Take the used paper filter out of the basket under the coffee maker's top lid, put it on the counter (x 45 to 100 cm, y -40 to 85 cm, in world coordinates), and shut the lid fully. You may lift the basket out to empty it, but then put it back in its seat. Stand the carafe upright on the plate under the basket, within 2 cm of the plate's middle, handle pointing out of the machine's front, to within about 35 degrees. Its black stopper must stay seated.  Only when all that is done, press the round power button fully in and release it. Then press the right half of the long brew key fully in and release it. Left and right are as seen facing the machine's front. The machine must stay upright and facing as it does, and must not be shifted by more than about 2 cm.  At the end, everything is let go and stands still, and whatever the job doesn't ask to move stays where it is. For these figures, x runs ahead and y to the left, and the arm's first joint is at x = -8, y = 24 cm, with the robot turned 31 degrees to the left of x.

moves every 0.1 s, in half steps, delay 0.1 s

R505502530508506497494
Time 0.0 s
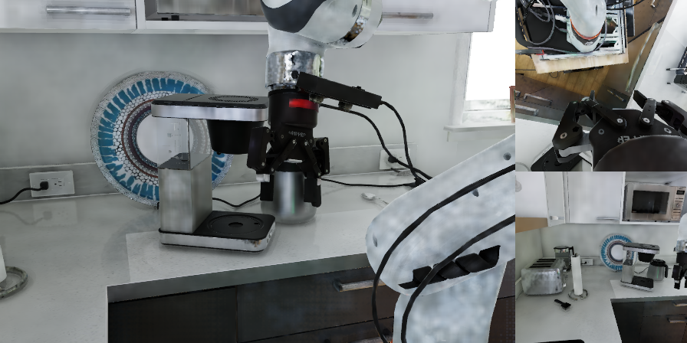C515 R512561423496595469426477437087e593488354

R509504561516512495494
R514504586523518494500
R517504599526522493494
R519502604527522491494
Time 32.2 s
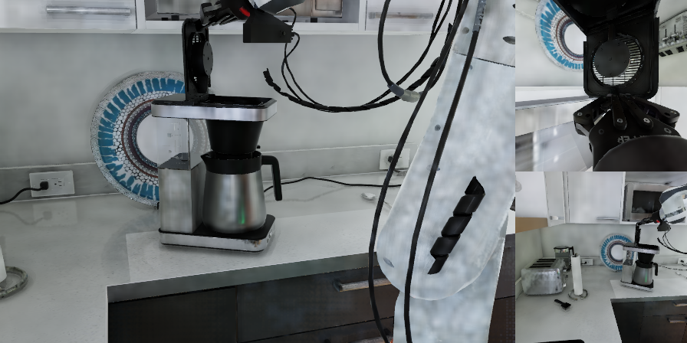C515 R465492535426535557439500421000e560472394

R501516512496502495500
R503516508496502495500
R503516508496502495500
R501516507496502495500
R501516507496502495500
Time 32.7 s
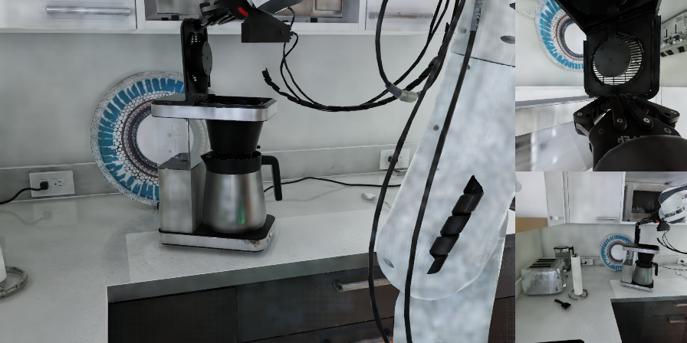C515 R465492535426535558439501421000e559472394

R501514507
R500510504
R499506502
hold
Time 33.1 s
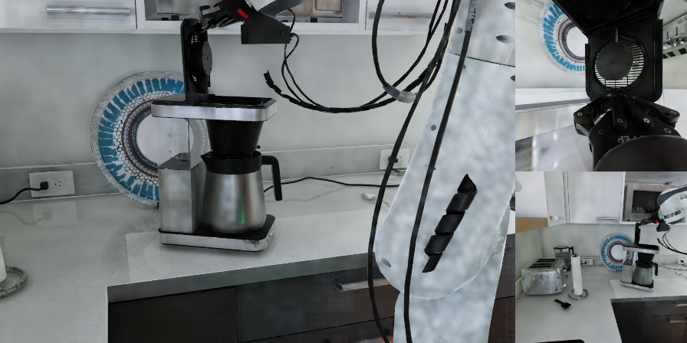C515 R465494536428538558438501422000e558472395

hold
R497498496
R497498496
R525510490496500498514
R555520485494502495509
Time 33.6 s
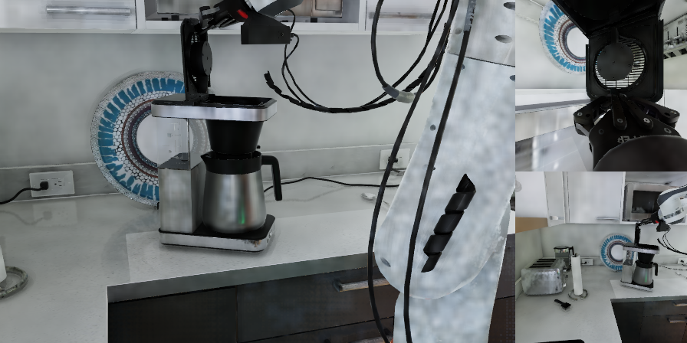C515 R466494537428538558437501422001e558472395

R558522483494502495506
R568532472488506489500
R569538461482510482500
R569544457477516475508
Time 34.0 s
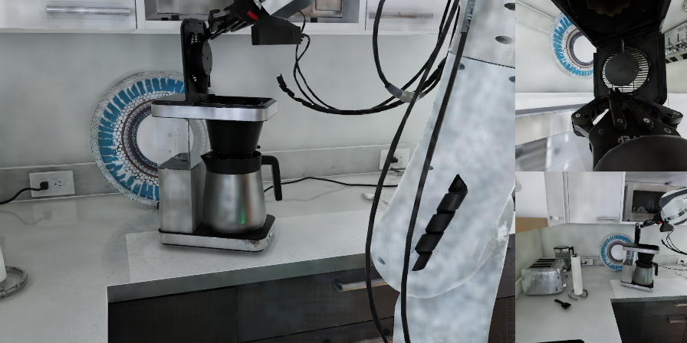C515 R473498538432544559435501424008e559472393

R568548454475518474508
R556552452474520471507
R546556449477522470500
R524562445481522468500
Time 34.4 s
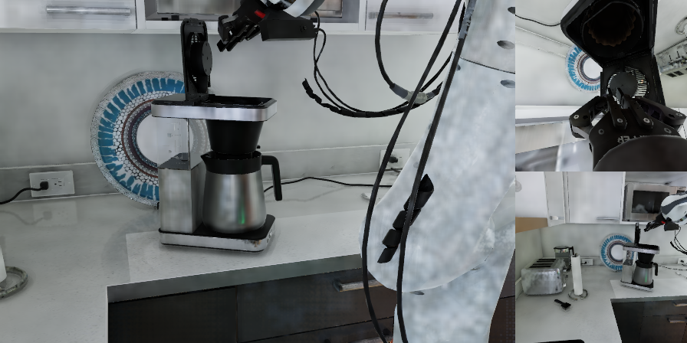C515 R481505534447561558428503431017e559472389

R506566440484522465500
R492568437487522464500
R487568437487522464500
R495546453492516476500
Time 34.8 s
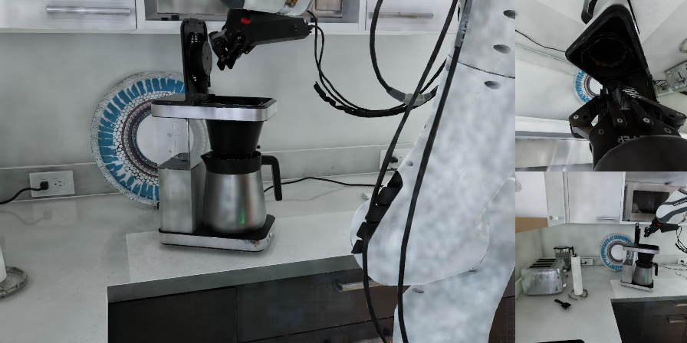C515 R480515528467575557422512439018e556472386

R493540465494512481500
R494540477497510485500
R492542480496508487500
R486540484497504492500
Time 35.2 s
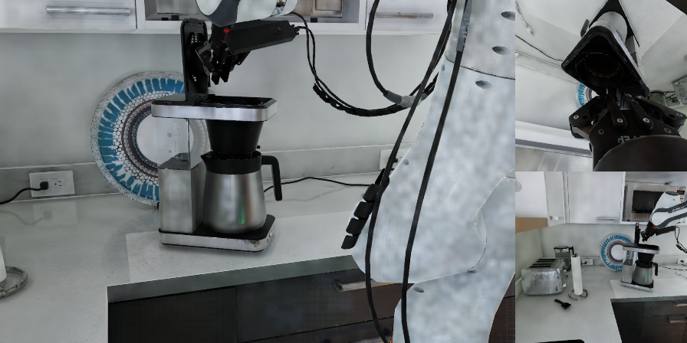C515 R478522523480580557419519444018e553472385

R486532488
R488526492
R492520494
R492516494501500498500
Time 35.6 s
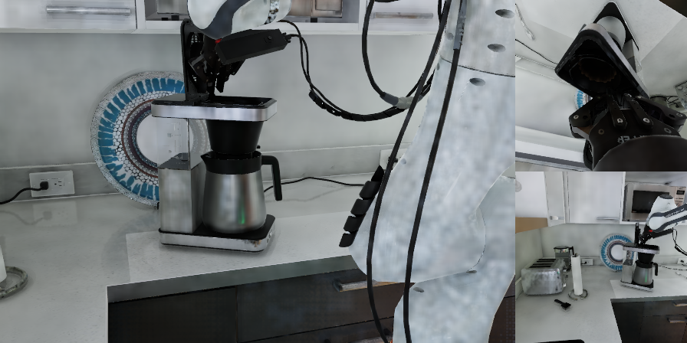C515 R476527523483582555419520445018e552472387

R489514495
R488514494
R488512494
R491508495
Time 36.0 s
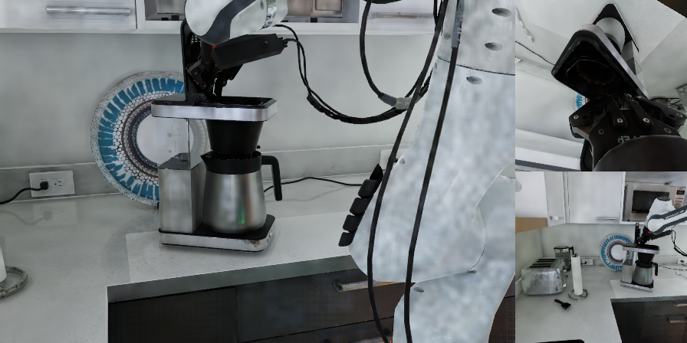C515 R475530523484582555418521446018e551472388

R494502495
R496498495
R496496495
R496496495
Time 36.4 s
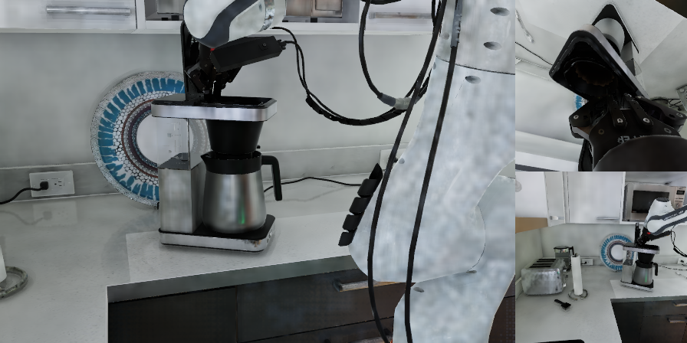C515 R474531523485582555418521446018e551472389

R496496495
R498498495
R500498496
R503500495
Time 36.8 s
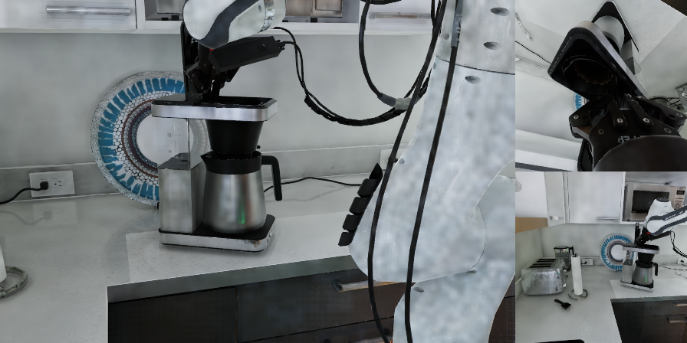C515 R473531523484582555419521446018e551472389

R504498493
R505498494
R505496496
R504496497
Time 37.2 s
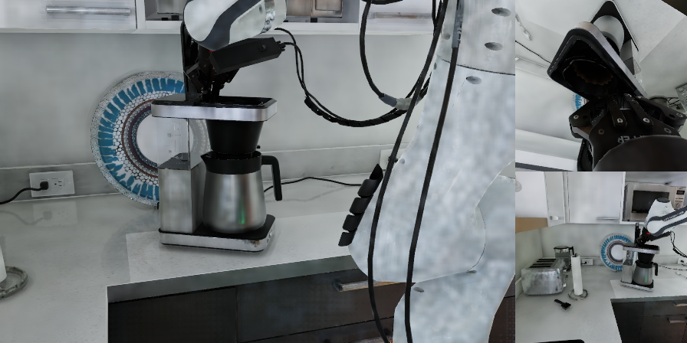C515 R473531522483581556419521446018e551472388

hold
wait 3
R498512499
R496520498
R496520498
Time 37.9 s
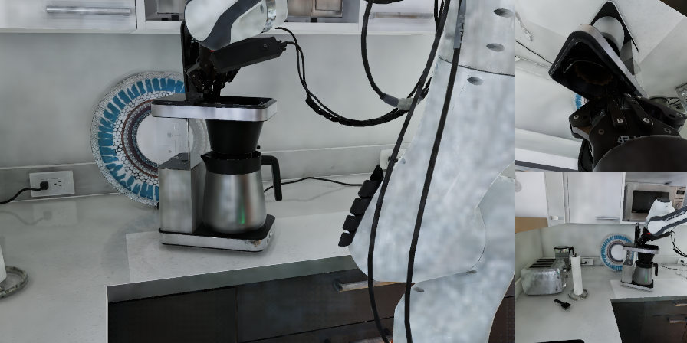C515 R474531522484581556419521446018e551472388

R496520500500502500500
R495520502
R494518504
R494518504
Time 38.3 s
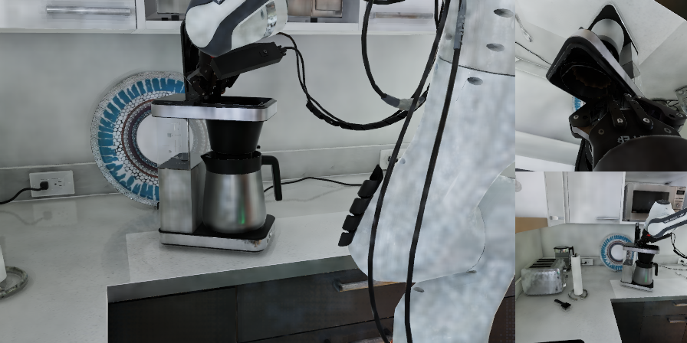C515 R474534521484582556419522445018e551472388

R495520506
R494522504
R492520503
R492518503
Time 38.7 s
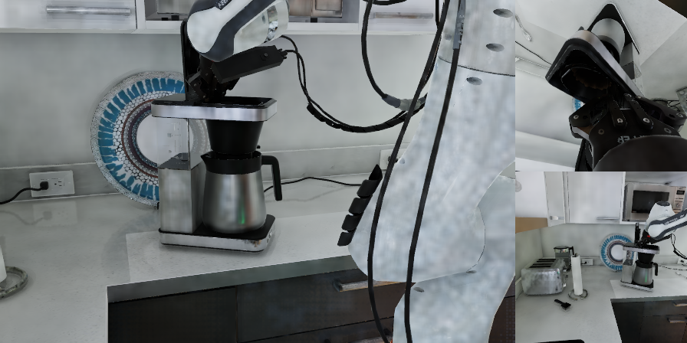C515 R474535522484581556419522445018e551472388

R491516500
R491516500
R491516500
R491516500
R491514500499502502482
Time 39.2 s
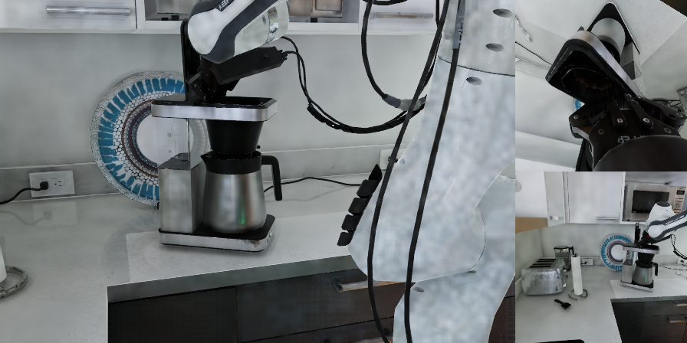C515 R474535522484581557419522446018e551472388

R491514500497500501482
R492510498497500501485
R499508502498500499494
R502508501
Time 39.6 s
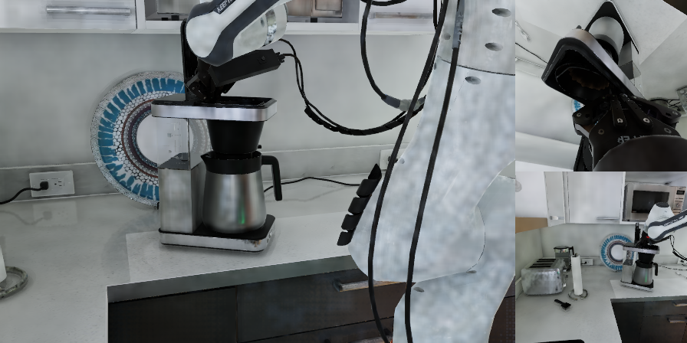C515 R473536522483581557419521446003e551472388

R502508501
R502508501
R502508501
R502508501
R502508501
R502508501
R502508501
R502508501
R503508499
R503508499
R503508499
R503508499
R503508499
R503508499
R503508499497502501514
R503508499497502501508
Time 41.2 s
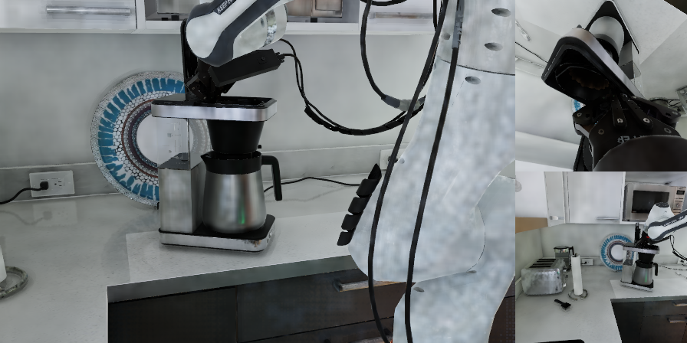C515 R473536522484580557419522446004e550472388

R503508499497502501507
R499506497
R496500495
R496500495
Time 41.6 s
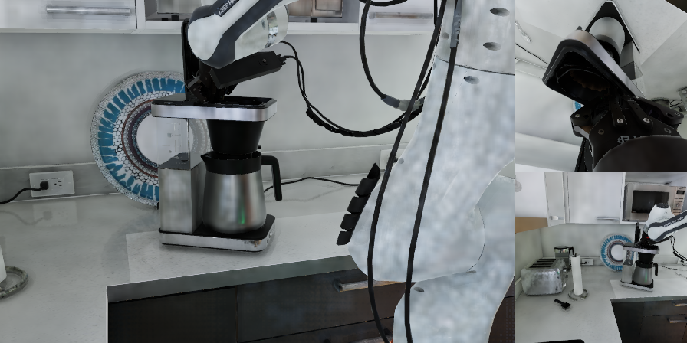C515 R474537522484581557418521447011e550472389

R496500495
R496500495
R496500495
R496500495
R496500495
R496500495
R496500495
R496500495498500499489
R496500495498500499489
R497500496498500499491
R504498500
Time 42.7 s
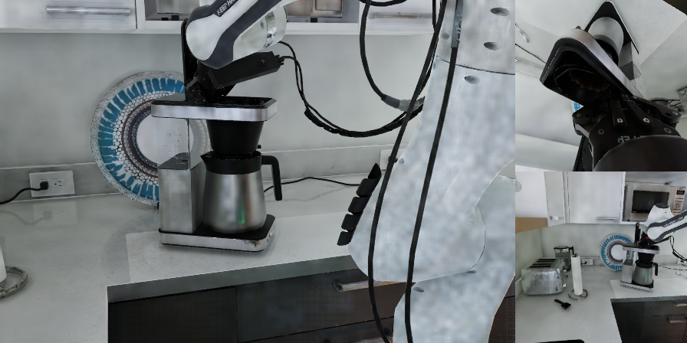C515 R473537522484581557418521446004e550472389

R504498500
R504498497
R504498497
R504498497
R504498497
R504498497
R504498497
R504498497
R504498497
R504498497
R504498497
R504498497
R504498497
R504498497
R504486497499500502497
R504474497
R506460496502500510497
R508446497503500517497
R512432495504500522497
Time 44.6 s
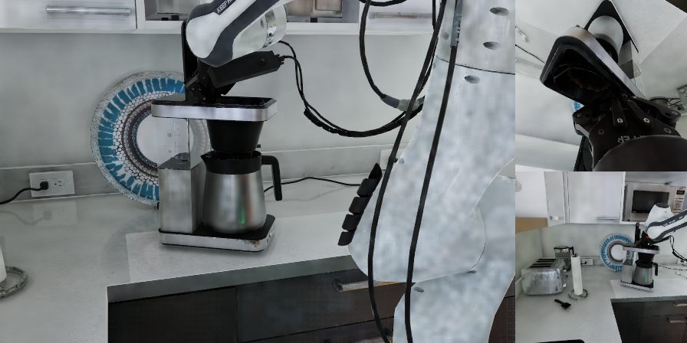C515 R473536522482581556418519446003e551472389

R514418494508500529497
R518406491510498530497
R522400491512498529498
R522388493513498522498
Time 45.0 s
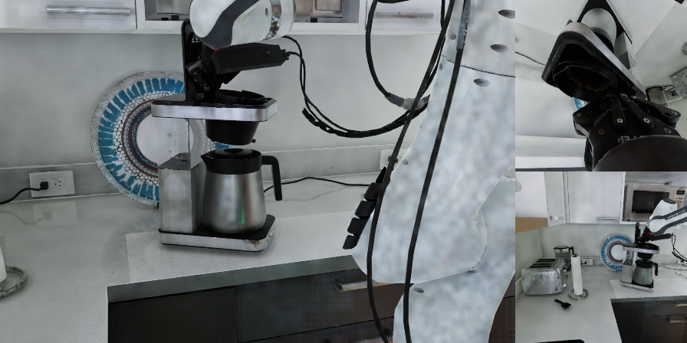C515 R473528522472578556415508447002e553472386

R520380497513498518498
R525370499512498513498
R529362501510498507498
R555368499508498506498
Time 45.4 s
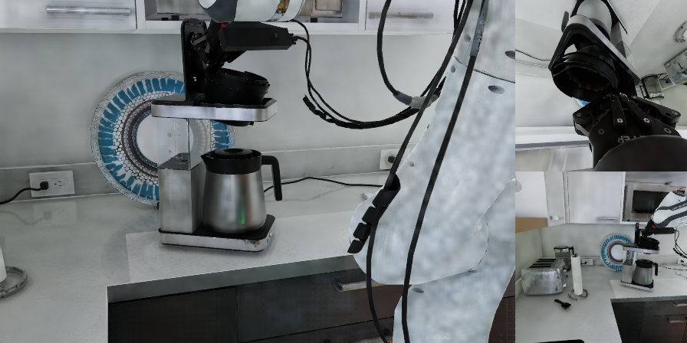C515 R474515520466574558415501448002e557472381

R580382494508498506498
R600412493507498508498
R612438492506500510498
R607458492506502510498
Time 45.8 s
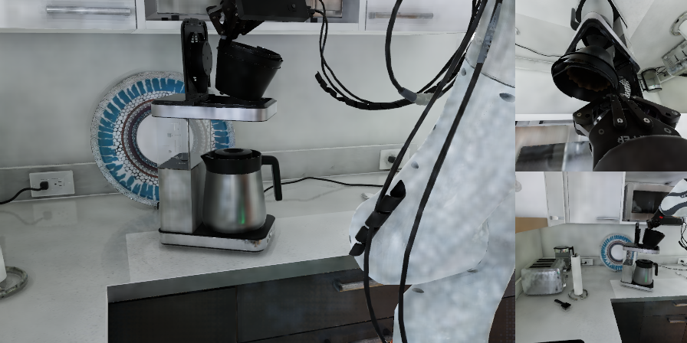C515 R483502520463572559414498449002e560472377

R605476506504510513498
R600486520503516515498
R585488528503516515498
R584490543503522517498
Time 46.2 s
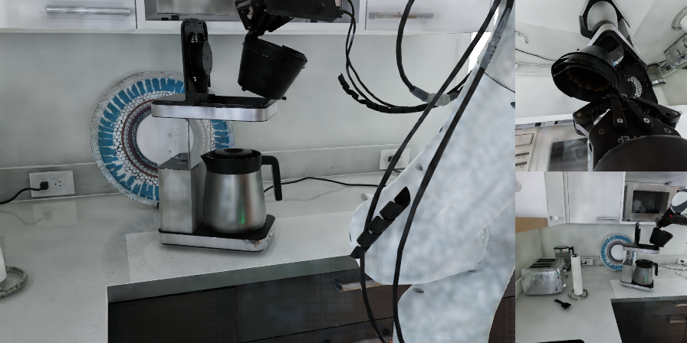C515 R495500521461570560412492453002e564473373

R585488557504528518498
R581488562504530518498
R581488570503534520498
R583490576501536521498
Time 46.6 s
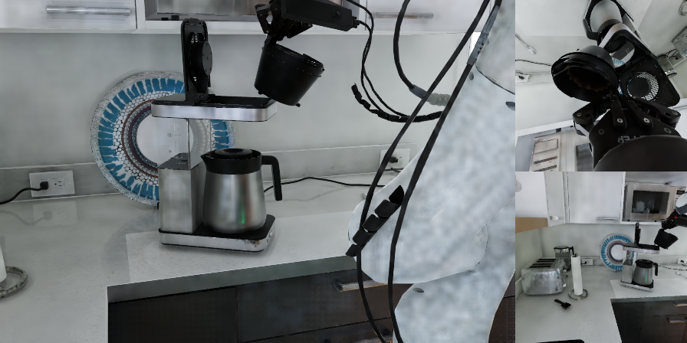C515 R506503526463569562408482465002e564473374

R579488574502534519498
R581486579502536519498
R583482583503536520498
R578478580504534518498
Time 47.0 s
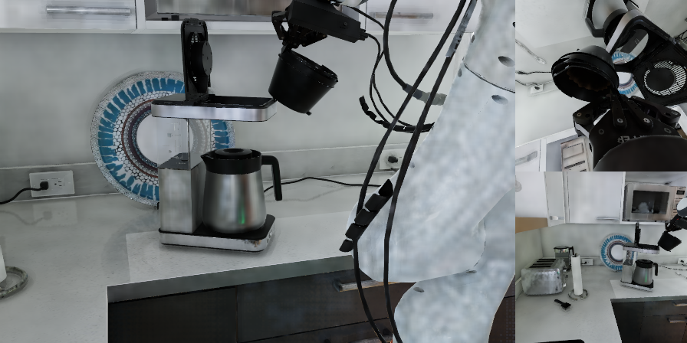C515 R515507534466569564406472481002e562472378

R583478583502534519498
R586480587502536519498
R582478582503534517498
R583484583502536519498
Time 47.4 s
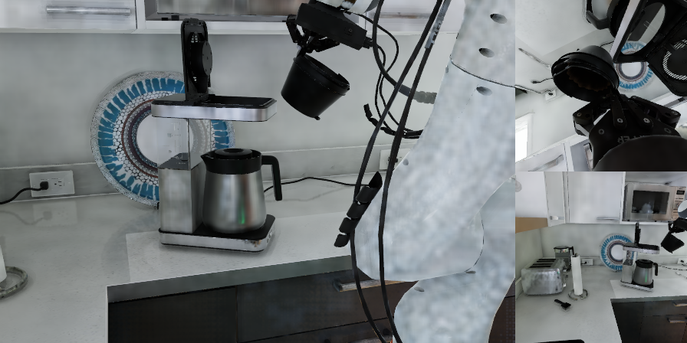C515 R525509543470569566407463497002e560472383

R585490584502538523498
R574488574503534520498
R569506567502534521498
R561522560502538528498
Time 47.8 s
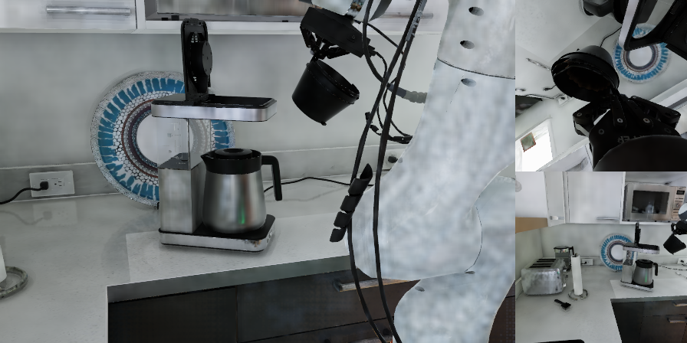C515 R533513551474569568412454513002e559472390

R550514548502530521498
R550526543502530521498
R551538537502532526498
R548528529504528522498
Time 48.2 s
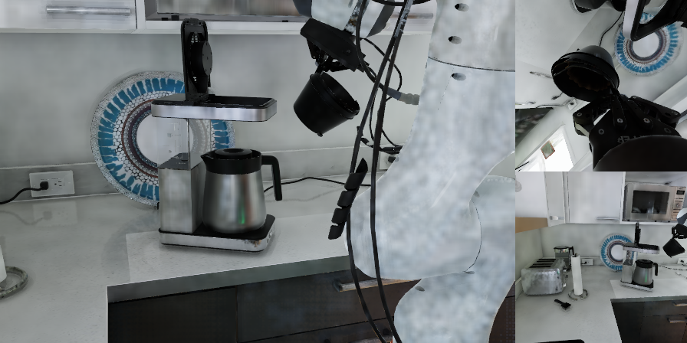C515 R537520556475568569422444527002e557472395

R553538529503532524498
R553544529502534526498
R547532526502530521498
R549540527502532523498
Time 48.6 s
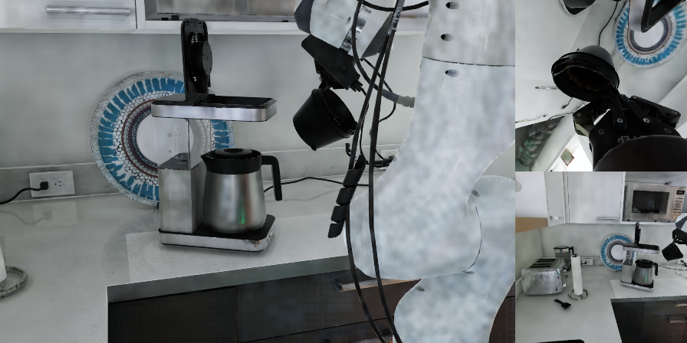C515 R540531559475567570434436539002e556473399

R550544530502534528498
R544530527502530521498
R548540529502530521498
R550546530502534526498
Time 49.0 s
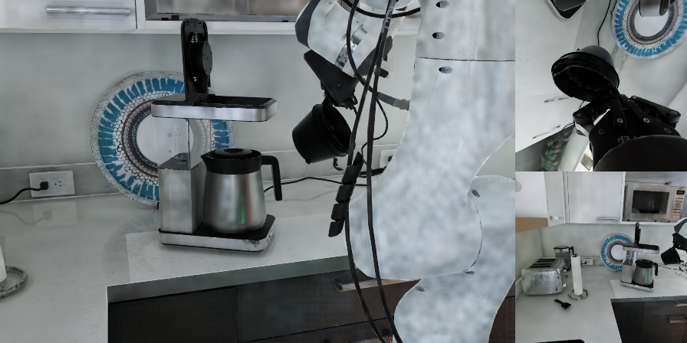C515 R542541561475567570449429549002e555474404

R547532526503530520498
R553540529502530519498
R555546533501532521498
R552532531503528517498
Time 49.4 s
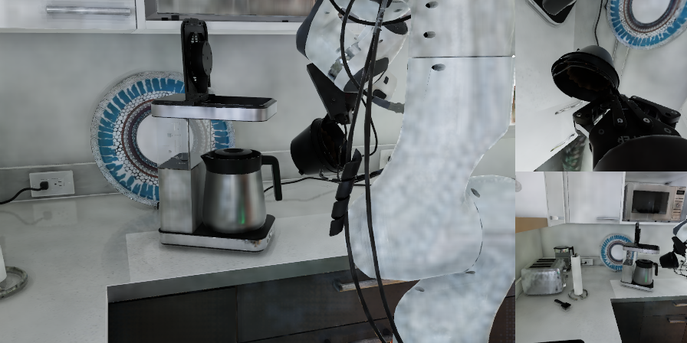C515 R545551563475566571468426558002e553475410

R555538537503530517498
R558542541502532521498
R552530538503528515498
R559538539504530518498
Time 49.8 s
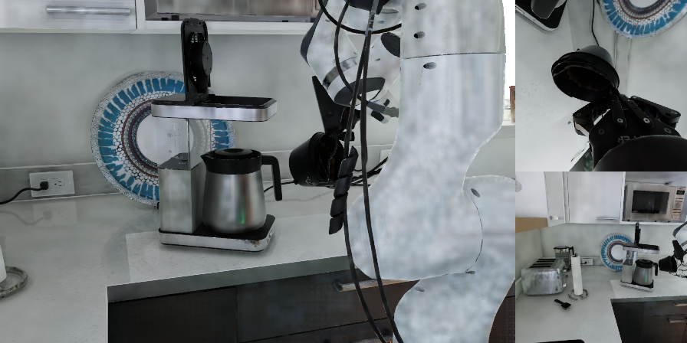C515 R547561564476566571486425564002e551478415

R564544537505532521498
R561528534506526514498
R567524523513522514498
R560508519515518510498
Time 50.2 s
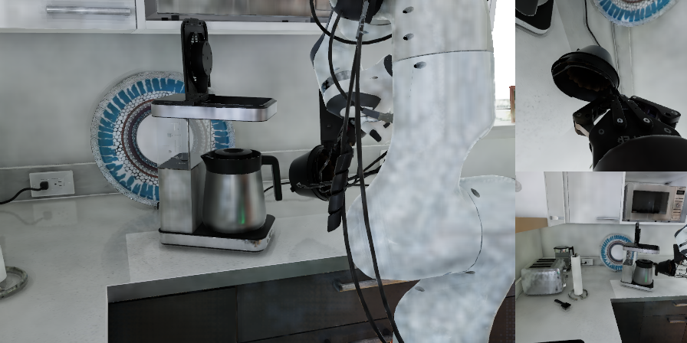C515 R550571566476564573503425566002e550480421

R565514509521518515498
R572518496529516522498
R580526485538516526498
R590530474543516526498
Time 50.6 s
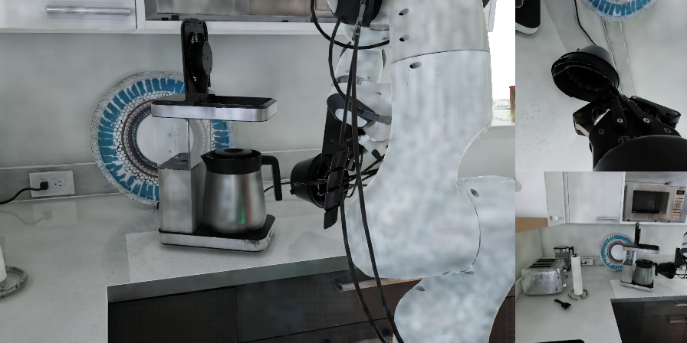C515 R553577566475553581518421558002e551481424

R595532463543518526498
R588526455543516526498
R576522451541514525498
R569516448541510525498
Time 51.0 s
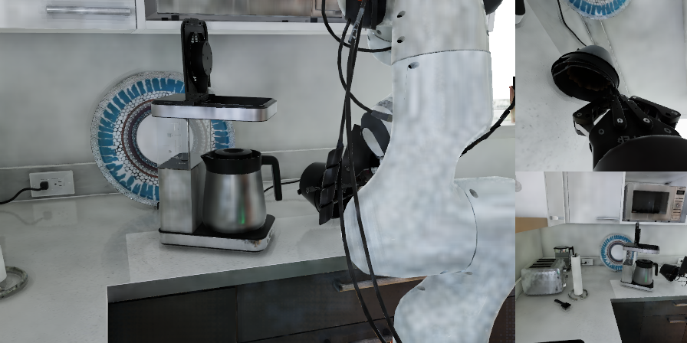C515 R562583562473530591536415539002e555482426

R567514449543510526498
R567516449543510526498
R568518450542510528498
R566532455539508524498
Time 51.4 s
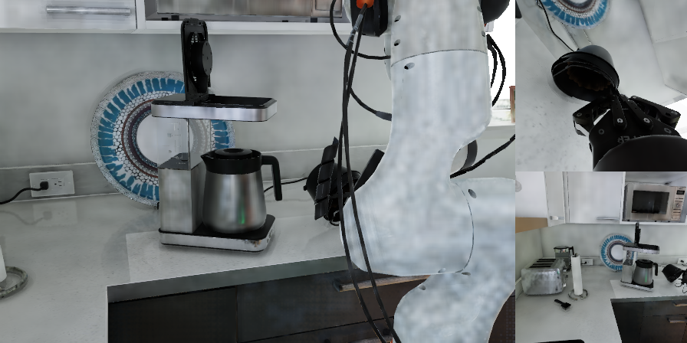C515 R567587554472505596551416520002e558485430

R561540464532508521498
R549536478522508514498
R538510492516506508498
R529484501509506505498e531504500
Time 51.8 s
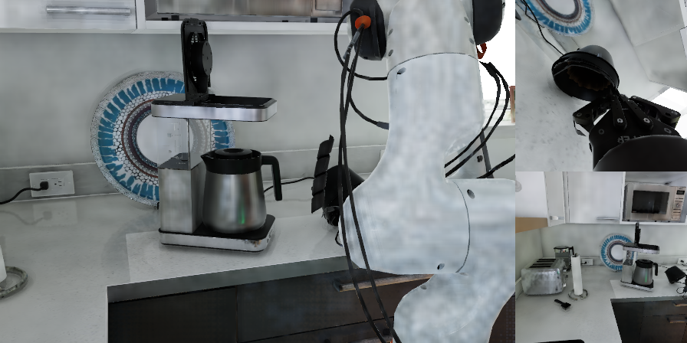C515 R572592548473486595561421505002e561492440

R526460506505506503498e528482476
R528438507505506503498
R529442504504506500498
R527454500
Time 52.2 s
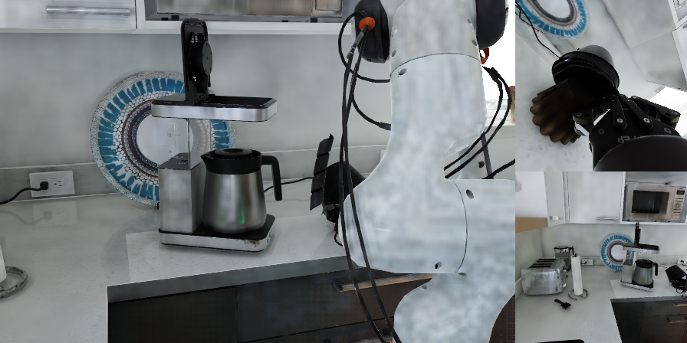C515 R572589549474482595563423502002e563493441

R524472497
R523484494
R523488494
R521488495
